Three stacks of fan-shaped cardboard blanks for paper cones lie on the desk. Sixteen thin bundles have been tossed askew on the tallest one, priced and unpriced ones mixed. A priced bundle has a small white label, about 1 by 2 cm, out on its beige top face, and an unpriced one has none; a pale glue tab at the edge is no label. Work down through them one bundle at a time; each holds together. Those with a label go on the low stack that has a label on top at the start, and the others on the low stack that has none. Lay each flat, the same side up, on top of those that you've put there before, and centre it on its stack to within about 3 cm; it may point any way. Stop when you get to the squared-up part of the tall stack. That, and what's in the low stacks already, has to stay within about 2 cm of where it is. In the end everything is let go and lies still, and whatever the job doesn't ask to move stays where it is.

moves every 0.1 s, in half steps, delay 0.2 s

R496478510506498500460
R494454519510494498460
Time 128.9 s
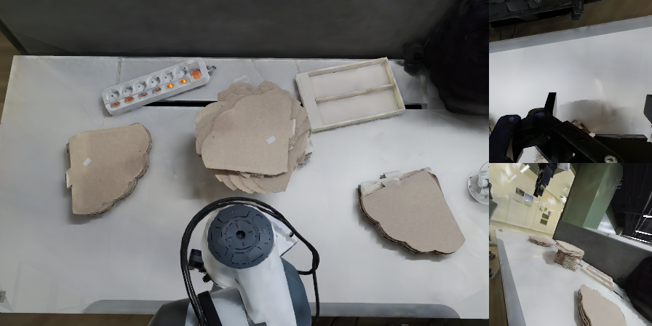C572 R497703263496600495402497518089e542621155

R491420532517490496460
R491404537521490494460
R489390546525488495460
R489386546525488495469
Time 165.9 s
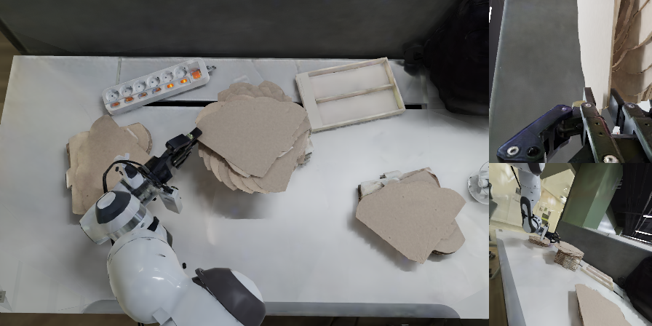C572 R473759353567509574495600493019e486670239

R500490503502500501494
R497472500
R497454497
R497446495
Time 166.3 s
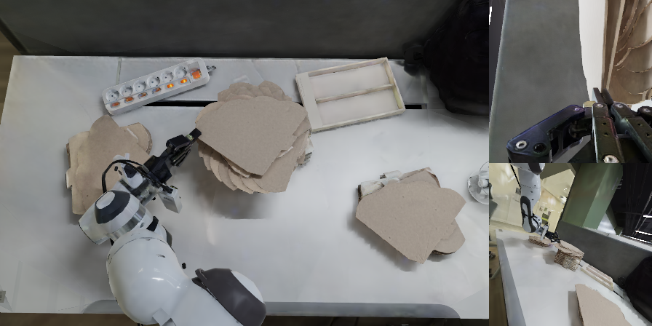C572 R472757353567509574494600494003e486669238

R497452492
R500480494
R500494497
hold
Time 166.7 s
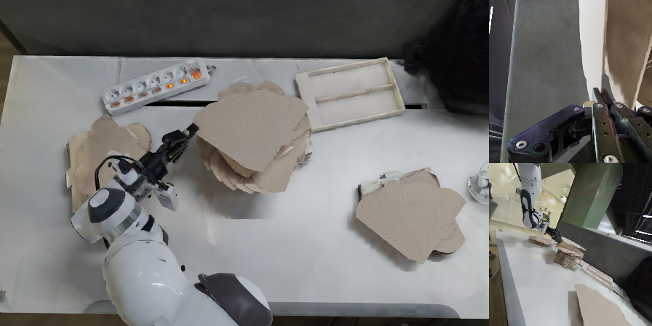C572 R472748352566509574494600494003e488663236

hold
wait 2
R513484485
R526468467
R554446441500502500498
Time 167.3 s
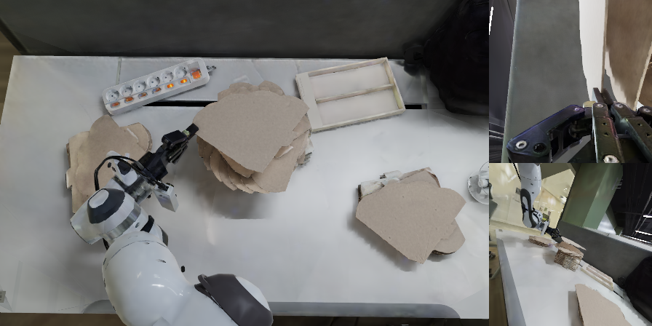C572 R472748352567509574494600494003e489661235

R570436429500504500498
R593446424498506499498
R603456425
R613474431499504502498
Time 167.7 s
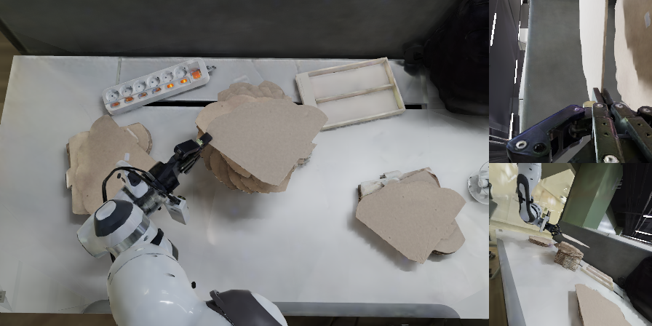C572 R483737341569508572494600494003e495647229

R618486438500504503498
R621506449
R623518456500502500498
R624530462499504502498
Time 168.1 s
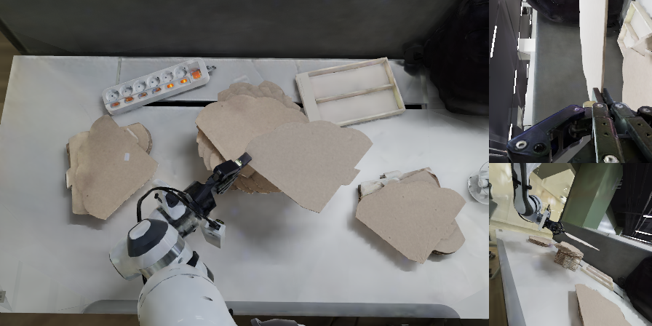C572 R507732327572509569493600494003e506633222

R621536468
R617546472497502503498
R617554472497502503498
R610562477497504503498
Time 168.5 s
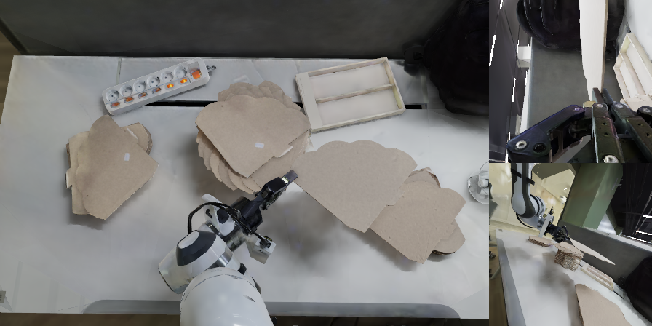C572 R533738319574510566493600493003e513629222

R608568480
R605580480497502503498
R601582482498502506498
R590586485498502506498
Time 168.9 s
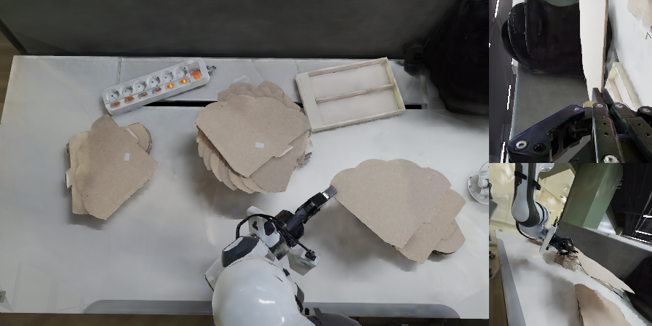C572 R556751314576512564491599492003e515632229

R581592489497502503498
R551584494
R527570500
R503540503
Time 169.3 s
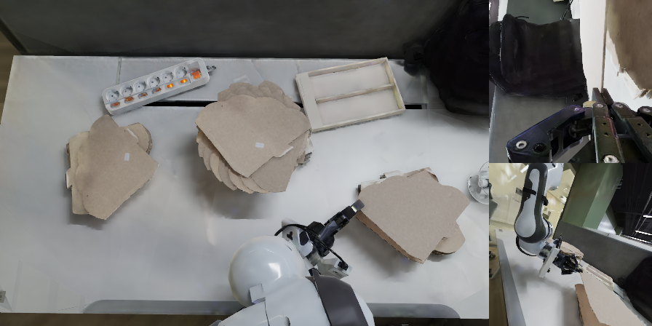C572 R575769310577515562488599490003e513642240

R500526500
R499508502
R500504500
hold
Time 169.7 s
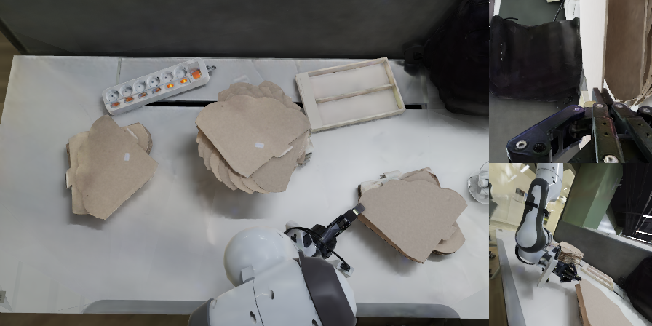C572 R577777310577515562488599490003e511650246

hold
R501506498493500508514
R501510498490500515507
R504510501482500524509
R506510502476500527500
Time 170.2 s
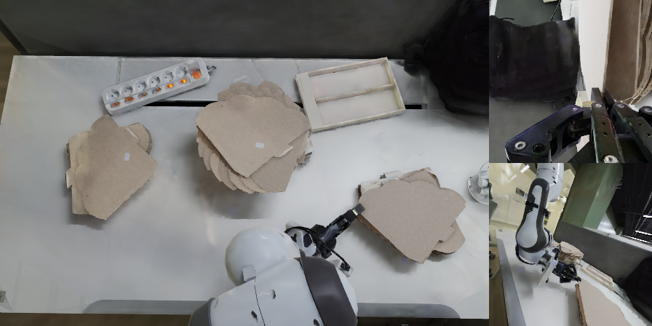C572 R576778310576519562485598488010e512649246

R500508500480500523500
R495504496488500514500
R473504479496498505500
R459500467
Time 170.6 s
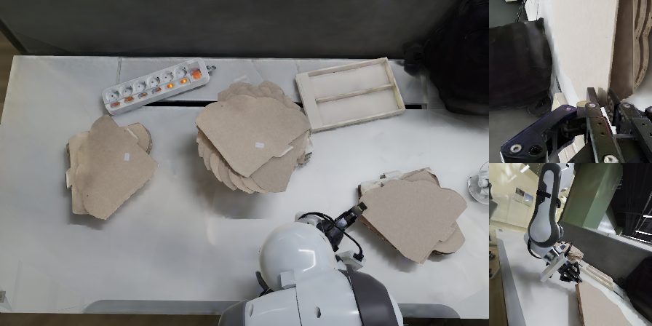C572 R577779310572539557469592476014e521640242

R451468471499496502500
R448442481497494503500
R437406490496490505500
R424392490495488506500
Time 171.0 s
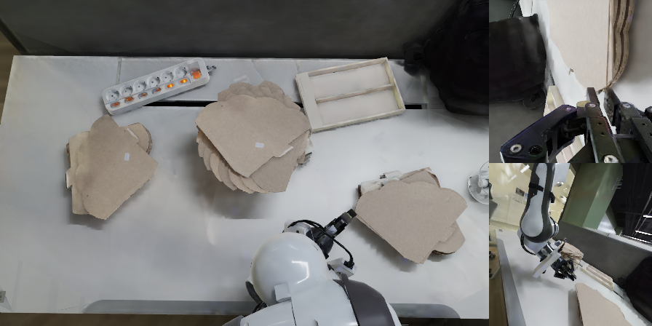C572 R569777306570541559469591474014e521635236

R412386492493484508500
R412388495491484508500
R415392497489482506500
R411392499489482506500
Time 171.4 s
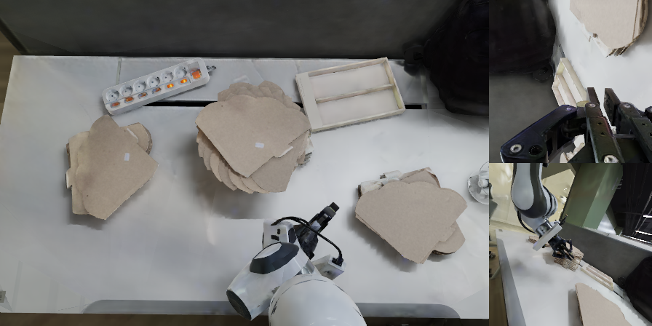C572 R553755306562546564467589467014e533620214

R409394498491482508505
R408396499489482506505
R406398501489480506500
R404400504489480506500
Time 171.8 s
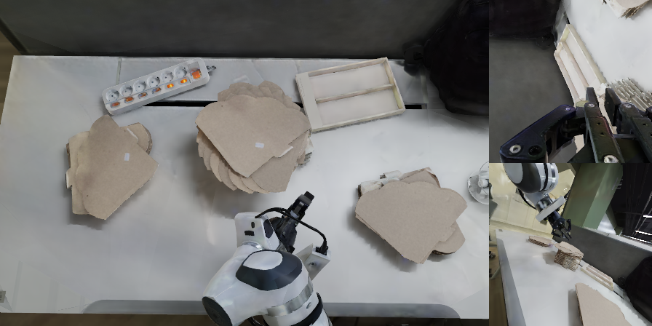C572 R534732306550553568468585457018e548615193

R403400505489480506500
R400402505488480505500
R401410507488480505500
R408416505487480502500
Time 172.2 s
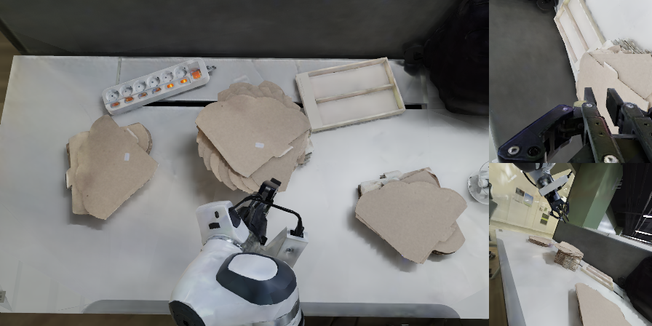C572 R514711307537560571471580447019e556615182

R431440503490486502500
R451458502493490502500
R480486501496494502500
R493498502
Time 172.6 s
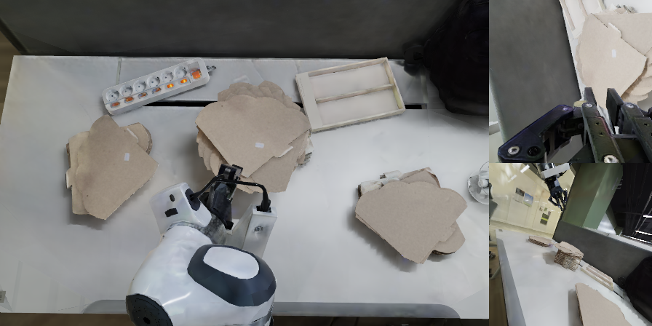C572 R497695309526566570477575438019e558616181

hold
hold
hold
hold
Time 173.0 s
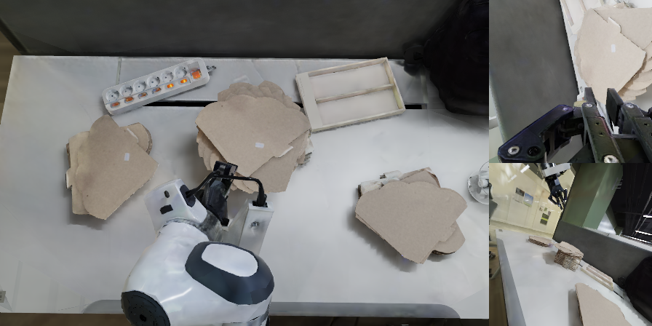C572 R495694309525567570477574437019e557616182

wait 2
R497500503501502498500e493498505
R497502513502504494500e481496513
R492502527505508491500e462494528
R486506543508512488500e442492542
R481508555510514485500e426494555
R473516564513514485500e415500567
R467524572514514483500e407510576
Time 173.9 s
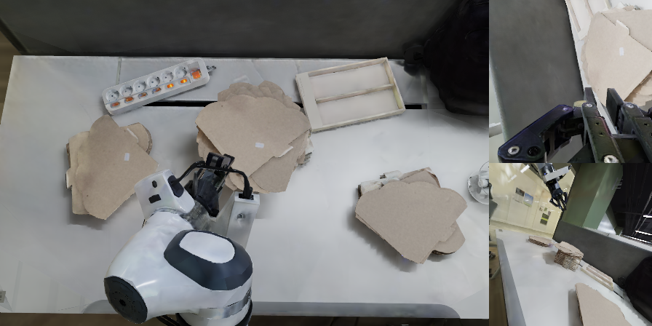C572 R493695315533563570479578441019e549615188

R461536575516514485500e401520586
R451548577517516486500e399534595
R446560575517514486500e400548599
R445574572519512487500e403562599
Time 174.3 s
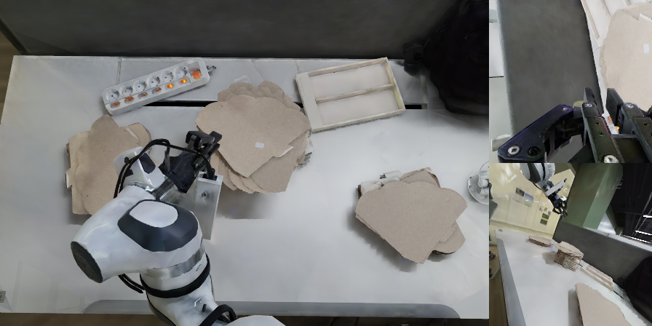C572 R486702329547551572482585451019e531618204

R446586565519510490500e412574595
R452596559519510493500e423584592
R458600551517510496500e434590585
R463604542517510499500e444594579
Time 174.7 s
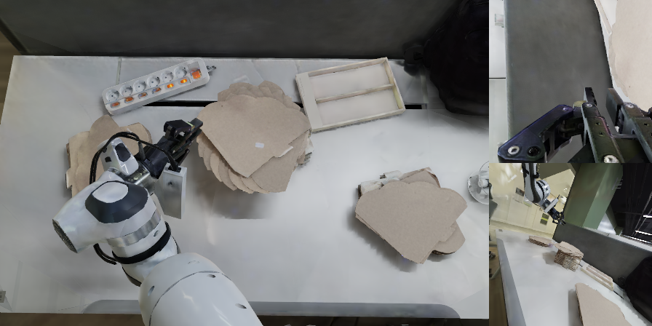C572 R476720342556538573486592463019e512631223

R473602534516510500500e455594567
R480594525513508501500e466588558
R487584518510508501500e475578544
R492566512509506502500e484564534
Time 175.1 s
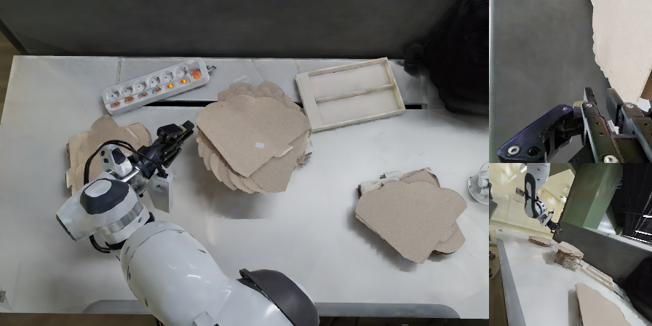C572 R469742350562529573485596474019e501649238

R495548509506506502500e490548523
R498526506e495528514
R499504504e500510506
R499496502
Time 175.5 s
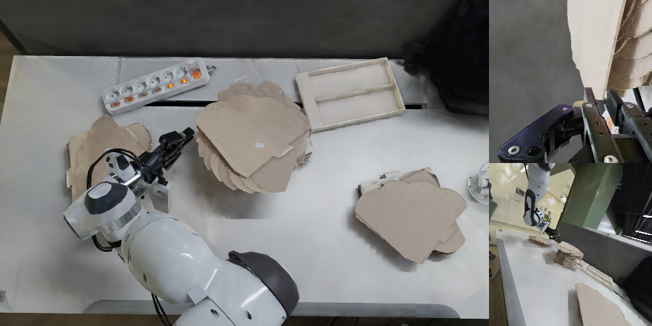C572 R468756351564526572483596479019e497661244

R500496500
hold
hold
hold
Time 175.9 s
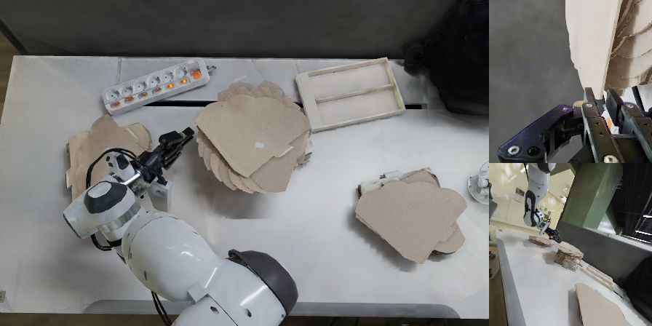C572 R468756352565526572483596480019e497663245

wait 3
R505510504509500492500
R508522507517500486500
R511534512522500484500
R511528518519500485500
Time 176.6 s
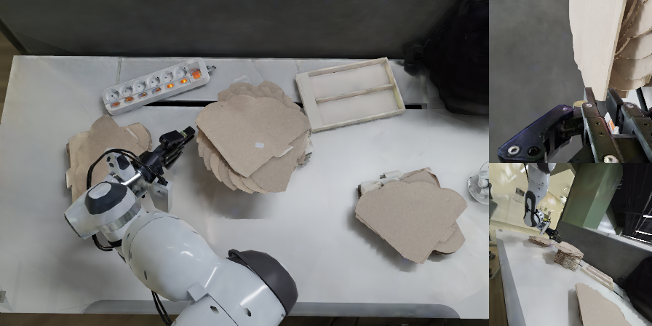C572 R469756352565522572486598483019e496664245

R519506527511500491500
R522500530
R519498527
R516498524
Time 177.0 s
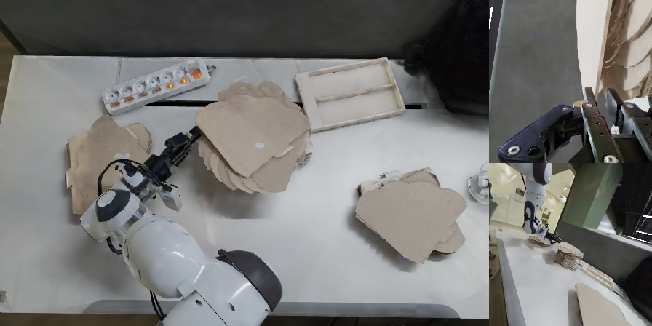C572 R473761356567508574495600494019e492674246

R508500512
R499500504
R497500500500500500481
R497498500500500500481
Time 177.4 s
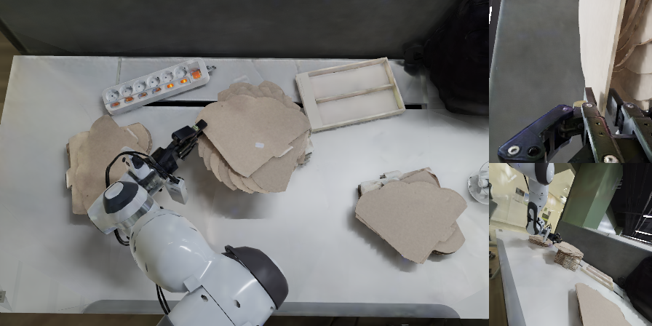C572 R476760359567508574495600494019e494673248

R499494502500500500485
R499490502500500500495
R498472499499500502495
R498454496499500502495
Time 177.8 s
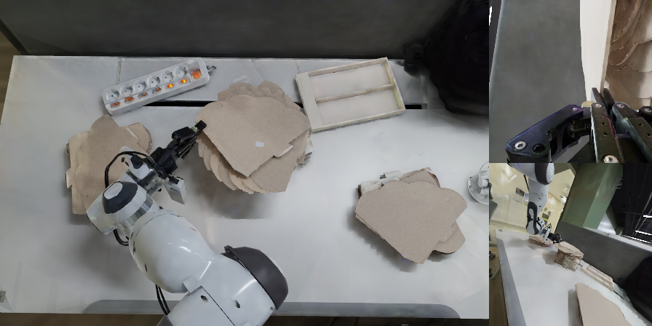C572 R475760359567508574495600494005e494673247

R498448493
R497454492
R498482496
R500496497
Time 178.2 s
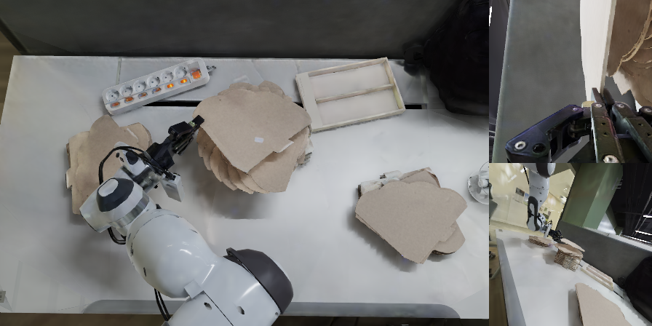C572 R474751359566509574494600493005e495667246

R501504498
hold
hold
hold
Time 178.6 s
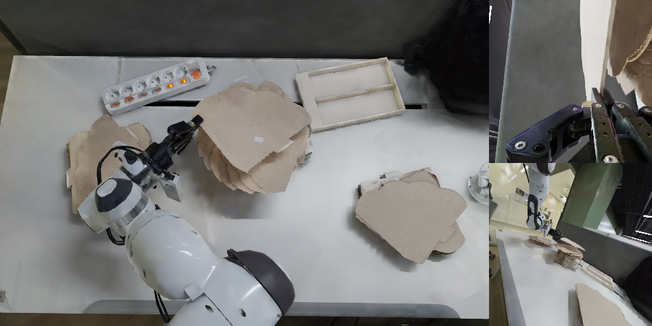C572 R474749358566509574494600493005e496665245

R476498487500494500496
R453498475500486500496
R418498455501474498496
R405498444501468498496
R394502439500464500496
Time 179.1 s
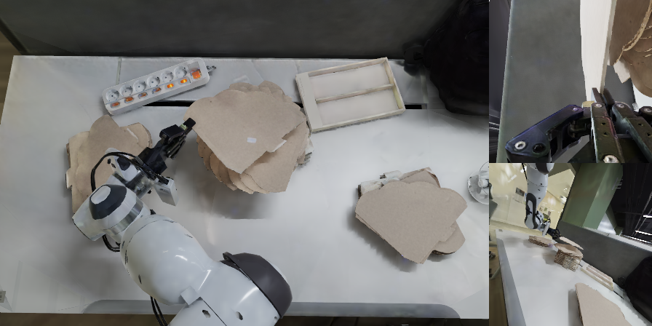C572 R467749355561509579495600493005e494664243

R391504439500464500496
R390508441500464500496
R390512441500464500496
R390514441499464502496
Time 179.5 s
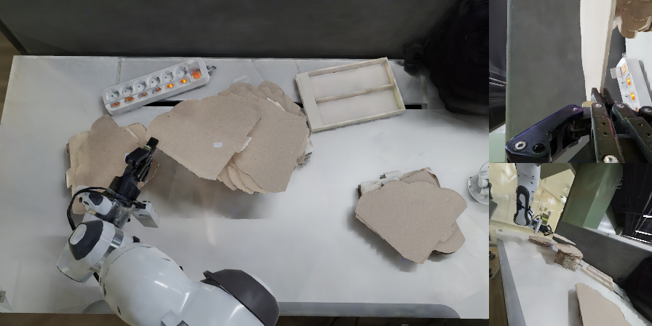C572 R444750342540509591497600491005e491659237

R390516441499464502496
R390522441500464500496
R390526441500464500496
R391536442497466500496
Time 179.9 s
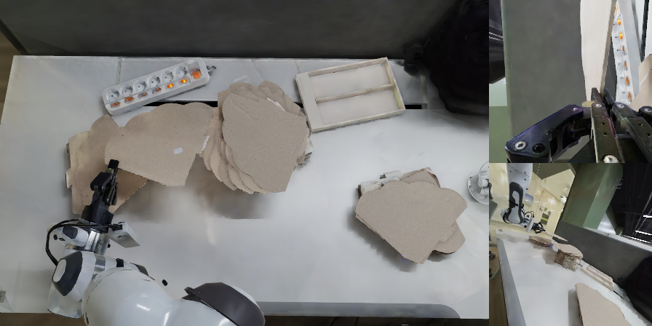C572 R421753330515510598499599490005e487659232

R391542445494466500496
R406562453493470499496
R421578460493474499496
R453578481496486499496
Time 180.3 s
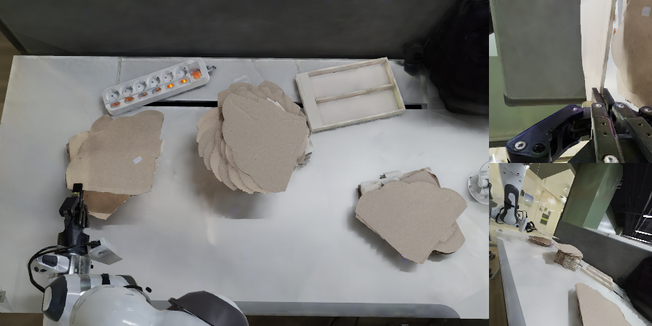C572 R399761317490513599502599487005e482664229

R476566495499494502496
R493540502
R497524500
R497504500
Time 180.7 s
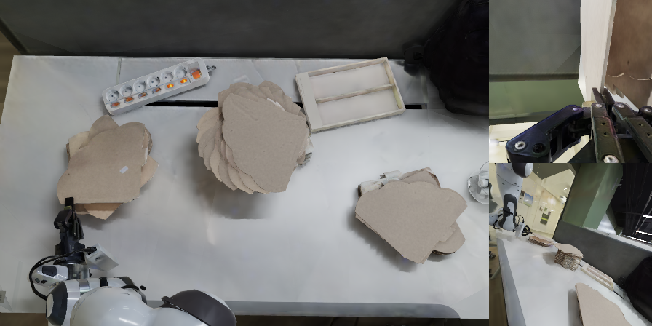C572 R390775313481516597503599484005e478673229

hold
hold
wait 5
R500504500491500498514
R500506500483500496506
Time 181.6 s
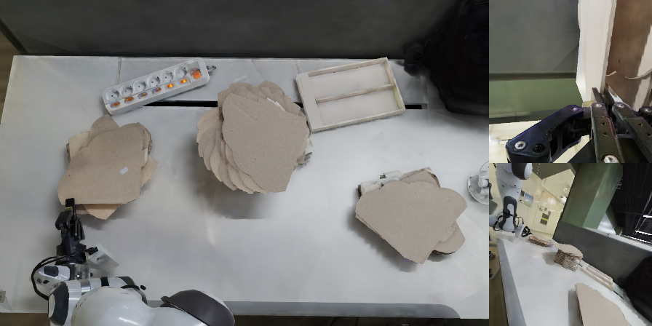C572 R390777313481516597503599484005e478675230

R502506504471500493508
R503504505464500493500
R505506497471500493500
R505502491481502494500
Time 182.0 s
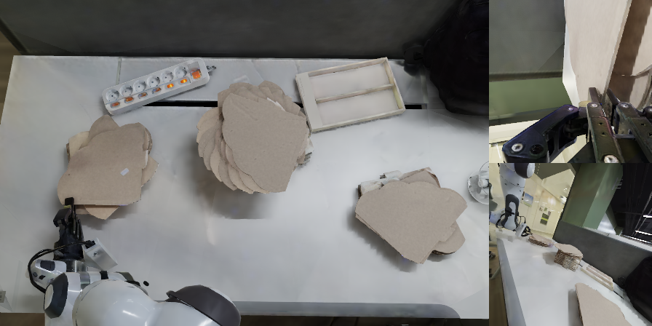C572 R389778313481530594506595471013e480672232

R508502467494502498500
R508498454
R529470464500502500500
R544448480496506499500
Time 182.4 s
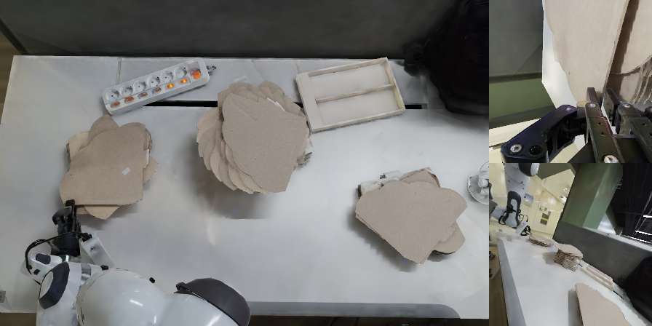C572 R390779310482541590508591460014e484668234

R572420496493510499500
R588410500491512498500
R602408502491514498500
R601408503489514498500
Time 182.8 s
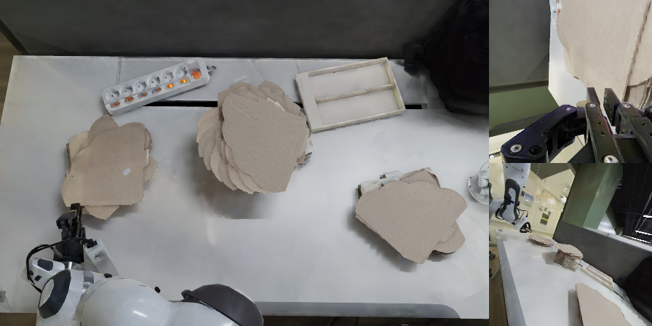C572 R400767307487543590506591458014e489655231

R602410504489514498500
R604412503490514499500
R605416501490516499500
R605418499490516499500
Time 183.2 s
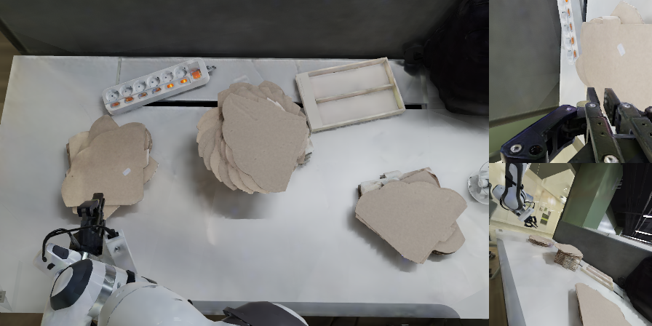C572 R420748309496548587502588452014e504636224

R606418500489516498505
R609420500489514498505
R610422498489514501500
R610424498489514501500
